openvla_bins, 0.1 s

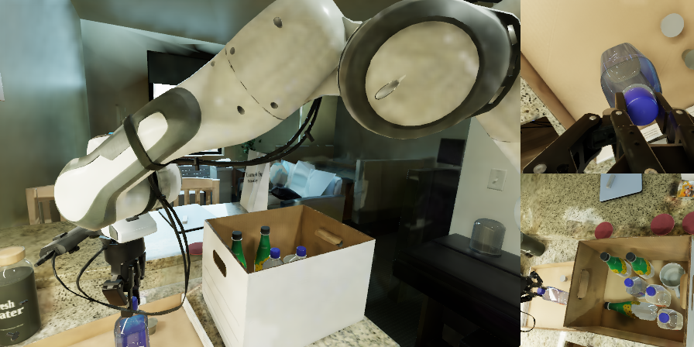R -267 272 519, 1 98 18, -7 -18 98, 30. Camera 549, 4 -98 -19

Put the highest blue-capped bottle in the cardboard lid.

128 128 128 128 128 128 0
